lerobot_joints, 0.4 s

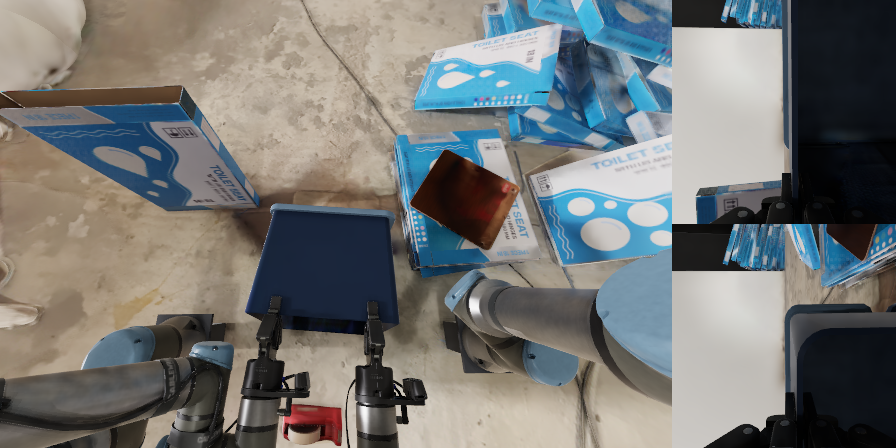R joints 44 -98 -122 -127 46 -99, 94 -86 391, 98 -6 -19, -19 1 -98, 6. L joints -184 -90 -147 -45 170 -13, 108 132 390, 98 -6 -18, -18 1 -98, 6. Camera 95 -2 968, 33 -1 -94, -1 -100 0
{"right_j1.pos": 43.9, "right_j2.pos": -97.8, "right_j3.pos": -121.9, "right_j4.pos": -126.7, "right_j5.pos": 46.5, "right_j6.pos": -99.4, "right_grip.pos": 7, "left_j1.pos": -184.2, "left_j2.pos": -90.5, "left_j3.pos": -147.0, "left_j4.pos": -44.9, "left_j5.pos": 170.0, "left_j6.pos": -12.5, "left_grip.pos": 7}

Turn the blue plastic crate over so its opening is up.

{"right_j1.pos": 42.8, "right_j2.pos": -94.7, "right_j3.pos": -121.5, "right_j4.pos": -126.9, "right_j5.pos": 46.4, "right_j6.pos": -101.8, "right_grip.pos": 0, "left_j1.pos": -182.6, "left_j2.pos": -88.0, "left_j3.pos": -147.4, "left_j4.pos": -37.0, "left_j5.pos": 167.6, "left_j6.pos": -2.6, "left_grip.pos": 0}
